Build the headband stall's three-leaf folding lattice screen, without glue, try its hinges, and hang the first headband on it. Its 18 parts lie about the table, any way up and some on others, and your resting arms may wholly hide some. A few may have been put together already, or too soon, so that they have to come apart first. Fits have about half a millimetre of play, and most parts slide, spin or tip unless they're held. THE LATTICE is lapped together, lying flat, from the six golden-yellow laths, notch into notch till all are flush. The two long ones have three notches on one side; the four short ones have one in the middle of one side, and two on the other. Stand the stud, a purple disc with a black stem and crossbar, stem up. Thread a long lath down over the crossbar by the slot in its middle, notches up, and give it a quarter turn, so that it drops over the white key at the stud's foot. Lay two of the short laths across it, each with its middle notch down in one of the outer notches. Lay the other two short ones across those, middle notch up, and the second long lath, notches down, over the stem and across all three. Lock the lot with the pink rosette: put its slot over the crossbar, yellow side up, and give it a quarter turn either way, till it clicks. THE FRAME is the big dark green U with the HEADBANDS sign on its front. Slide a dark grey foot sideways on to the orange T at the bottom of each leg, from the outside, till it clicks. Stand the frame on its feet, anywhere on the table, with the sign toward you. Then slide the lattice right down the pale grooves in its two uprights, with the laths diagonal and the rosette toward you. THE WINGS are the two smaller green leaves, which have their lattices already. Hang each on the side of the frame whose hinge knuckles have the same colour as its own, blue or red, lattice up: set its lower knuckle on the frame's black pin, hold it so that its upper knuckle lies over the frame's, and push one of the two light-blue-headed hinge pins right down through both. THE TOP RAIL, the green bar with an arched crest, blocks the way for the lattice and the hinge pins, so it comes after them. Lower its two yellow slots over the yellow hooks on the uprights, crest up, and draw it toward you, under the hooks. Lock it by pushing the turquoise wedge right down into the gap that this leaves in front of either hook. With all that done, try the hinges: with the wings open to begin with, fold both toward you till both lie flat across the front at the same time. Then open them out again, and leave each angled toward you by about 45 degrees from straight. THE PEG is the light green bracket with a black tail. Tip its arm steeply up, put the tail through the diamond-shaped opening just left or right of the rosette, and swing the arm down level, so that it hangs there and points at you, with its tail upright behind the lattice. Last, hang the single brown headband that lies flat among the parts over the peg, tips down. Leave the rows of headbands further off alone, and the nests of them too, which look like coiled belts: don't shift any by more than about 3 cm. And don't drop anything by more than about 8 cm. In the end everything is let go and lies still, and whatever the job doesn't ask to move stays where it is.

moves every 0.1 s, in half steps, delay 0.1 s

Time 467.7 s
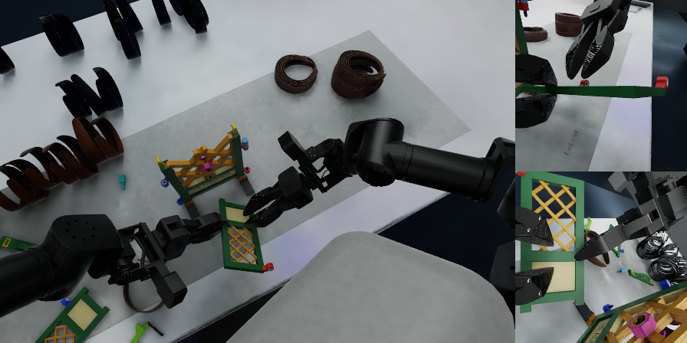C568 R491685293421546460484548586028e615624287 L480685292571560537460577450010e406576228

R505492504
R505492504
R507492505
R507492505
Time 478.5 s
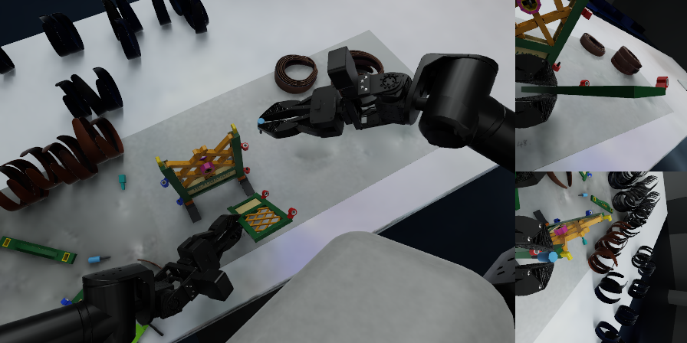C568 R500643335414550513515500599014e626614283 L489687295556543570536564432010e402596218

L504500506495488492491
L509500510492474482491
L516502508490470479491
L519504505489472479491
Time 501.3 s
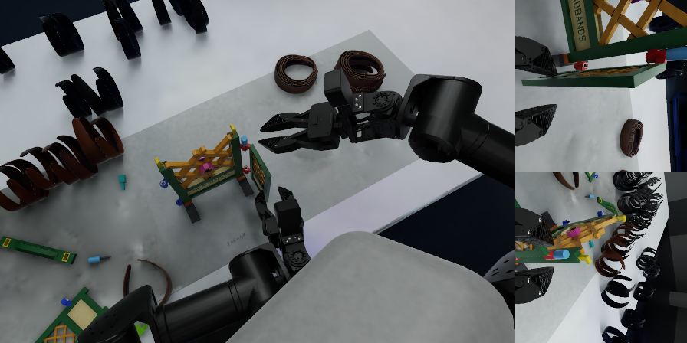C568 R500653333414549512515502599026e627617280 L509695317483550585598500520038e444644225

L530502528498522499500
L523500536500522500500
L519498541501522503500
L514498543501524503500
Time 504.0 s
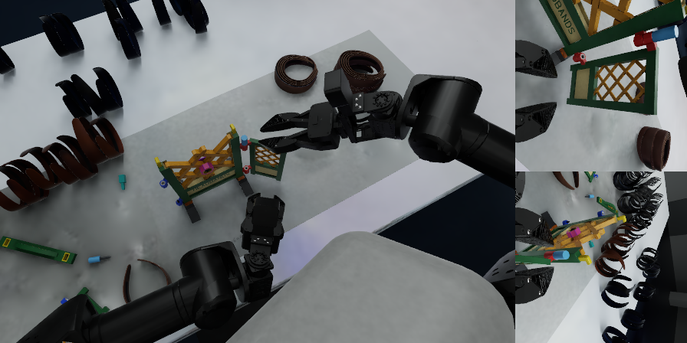C568 R500653333414549512515502599026e627617280 L504690309511560579599503484032e423633219

L458490474493502502500
L458494474492502504500
L450492469490506505500
L436492464490506505500
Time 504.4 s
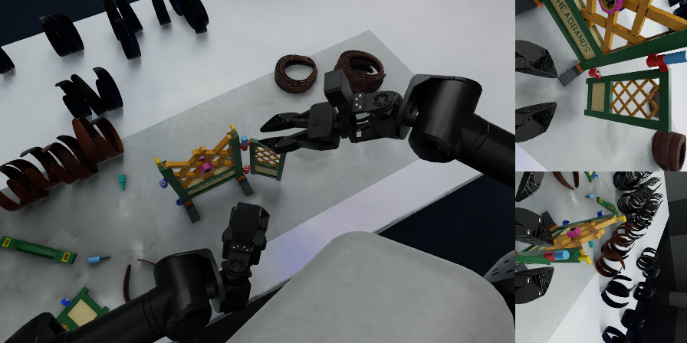C568 R500653333414549512515502599026e627617280 L494689302512566574598504481032e415628212

L454490479494502504500
L455494477492504504500
L448494468490506505500e472472460
L431494466489504507500e469468450
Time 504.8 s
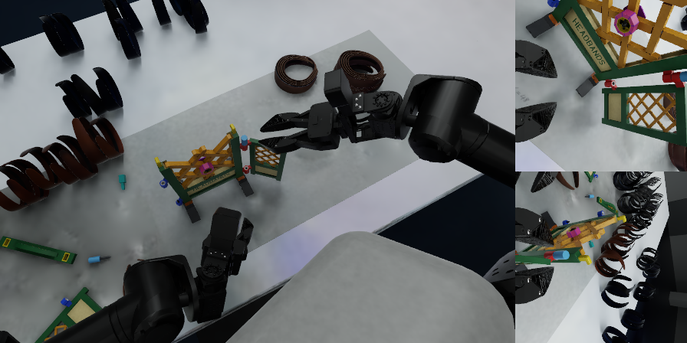C568 R500653333414549512515502599026e627617280 L485689295513572568597505476032e408621206

L459494479493502502500
L455496477492502504500
L448498468490506505500
L431496466489506507500
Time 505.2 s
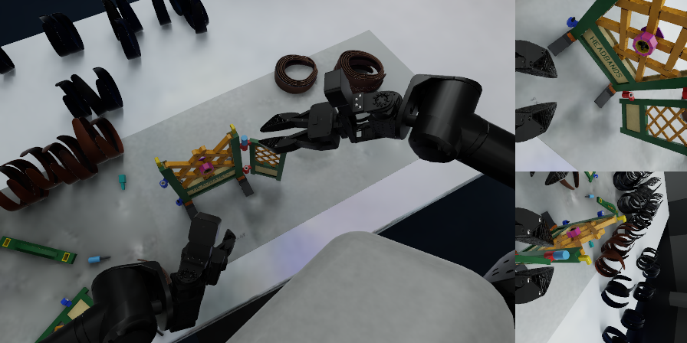C568 R500653333414549512515502599026e627617280 L475689288513577562596506473032e404615199

L453494478492504504500
L454494481494502504500
L447496470490504505500
L434498465489506507500
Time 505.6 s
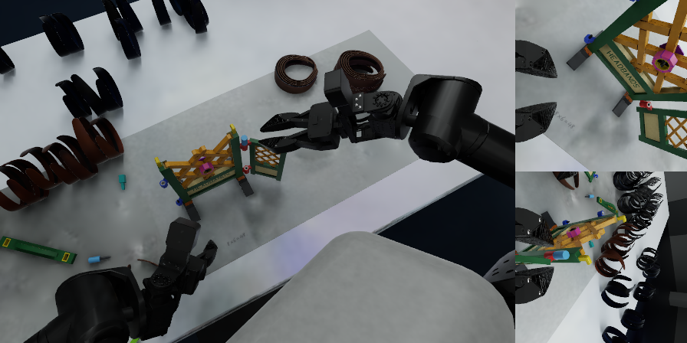C568 R500653333414549512515502599026e627617280 L465689281513582555595506469032e400608193

L453494483494504504500e494482470
L453494478494502504500e496484469
L448496468490504503500
L435498463487504506500
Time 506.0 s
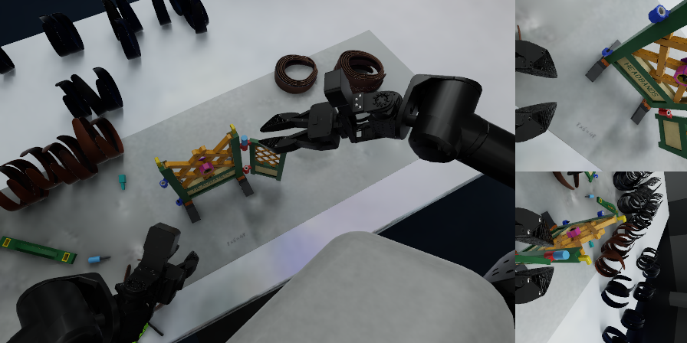C568 R500653333414549512515502599026e627617280 L455689274513586549593506464032e398603186

L454494481494502504500
L451494482494502504500
L444494467490506505500
L432492465491504507500
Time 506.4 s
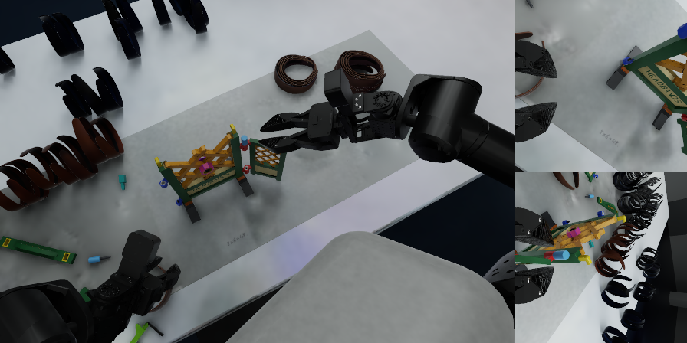C568 R500653333414549512515502599026e627617280 L445689267512590541592506460032e397598181

L452492480494502504500
L457494478492504504500
L445494469492504505500
L433494463489504507500
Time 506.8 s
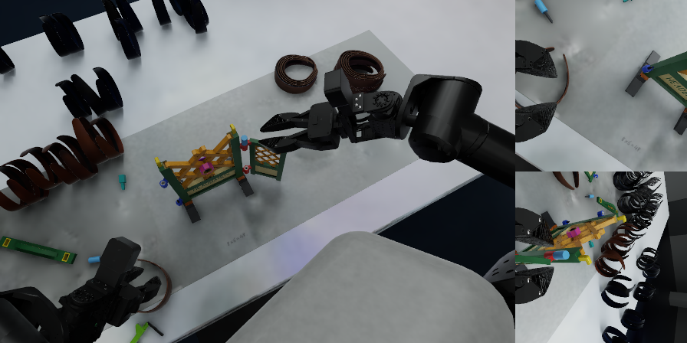C568 R500653333414549512515502599026e627617280 L435688261511593535590506457032e397593176

L456494475492502504500
L455496477494502504500
L446500467492504505500
L437502458487504506500
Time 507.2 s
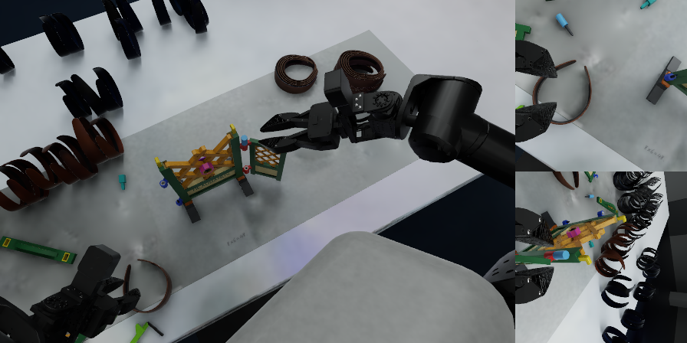C568 R500653333414549512515502599026e627617280 L425688254509596528588505454032e398590171

L457502472492504504500
L456508473492502504500
L451514465488504504500
L442518455485506505500
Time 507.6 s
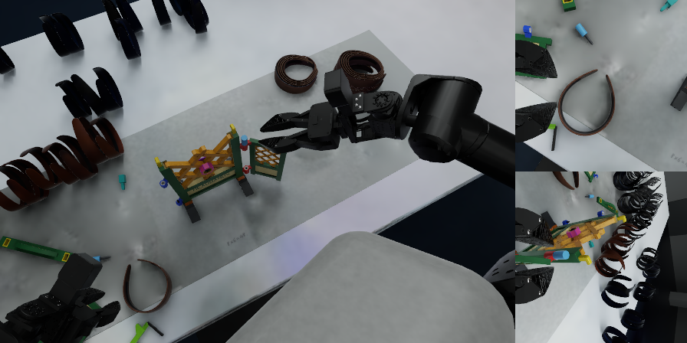C568 R500653333414549512515502599026e627617280 L415689247507597521586505450032e399588167

L462514469490504503500
L466524471490502503500
L459534468488504504500
L454540462486504503500
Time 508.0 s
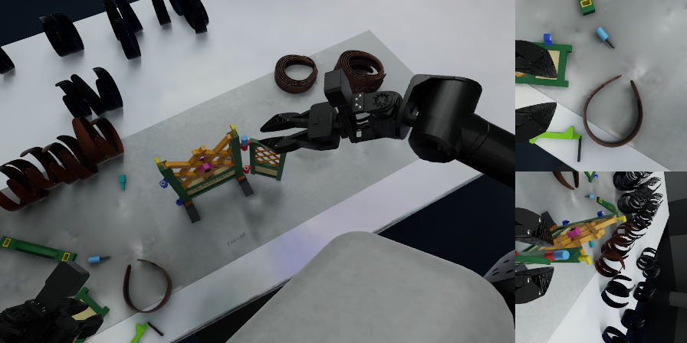C568 R500653333414549512515502599026e627617280 L405693241504599513584504447032e399587165

L471530475491504501500
L478530479493504502500
L481530482493504502500
L483530483493502502500
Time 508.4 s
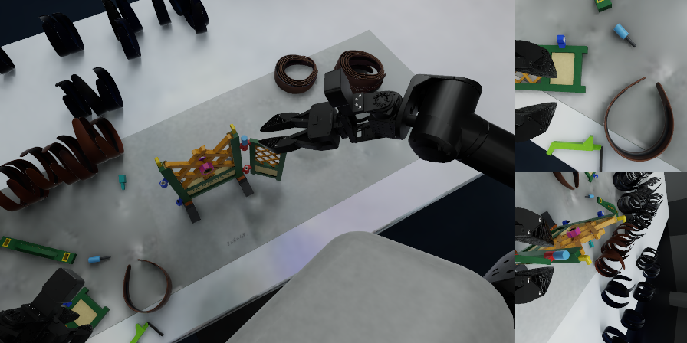C568 R500653333414549512515502599026e627617280 L399699235502600507583502444032e399589166

L485524488493502502500
L489520490
L492516493497502501500
L492514493
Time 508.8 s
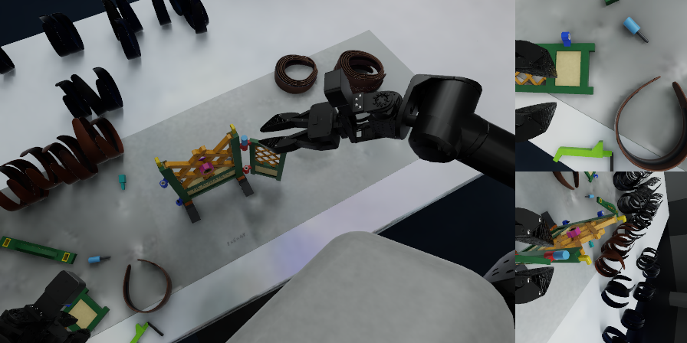C568 R500653333414549512515502599026e627617280 L396703233501600503582501443032e399591167

L495512496498502499500
L495510496496500501500
L495510496
L497510497
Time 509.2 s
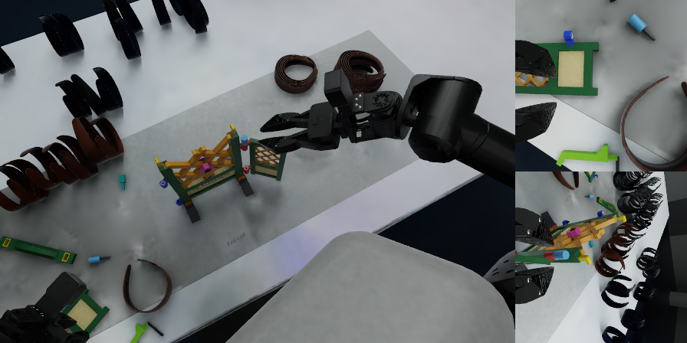C568 R500653333414549512515502599026e627617280 L394705232500600501582501442032e399591168

L495508496498502499500
L497504497
hold
hold
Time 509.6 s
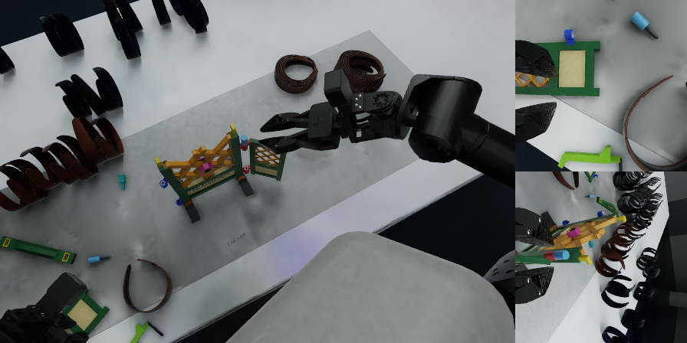C568 R500653333414549512515502599026e627617280 L394706231500600500581500442032e399592169

hold
L502514501
L504526499
L505532498500500500493
L503528499500500500493
